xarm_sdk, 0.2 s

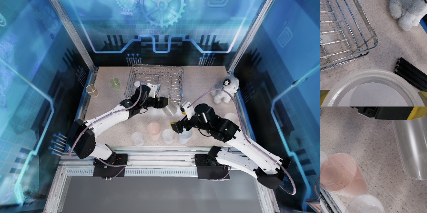R 163 -86 258, 45 69 -57, 74 -64 -20, 92. L 306 -9 212, 48 -71 -51, -51 -70 50, 65. Camera -170 1 957, 50 1 -87, 1 -100 0
right.set_servo_cartesian([163.2, -86.3, 257.5, -161.0, -53.0, 33.7])
right.set_gripper_position(837)
left.set_servo_cartesian([305.8, -8.5, 211.9, 135.6, -44.3, -1.7])
left.set_gripper_position(597)

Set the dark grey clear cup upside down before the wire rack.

right.set_servo_cartesian([138.5, -109.0, 253.2, -179.2, -52.7, 54.1])
right.set_gripper_position(850)
left.set_servo_cartesian([297.6, -24.5, 192.7, 166.1, -47.7, -33.4])
left.set_gripper_position(496)
